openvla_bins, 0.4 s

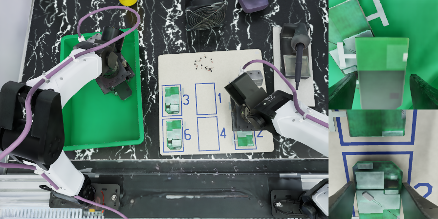R 233 40 838, 7 -2 100, 100 -4 -7, 43. L -142 -85 905, -8 2 100, 84 -53 8, 51. Camera 850, -8 -30 -95

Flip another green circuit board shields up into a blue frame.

128 128 128 128 128 128 85 129 128 128 128 128 128 146
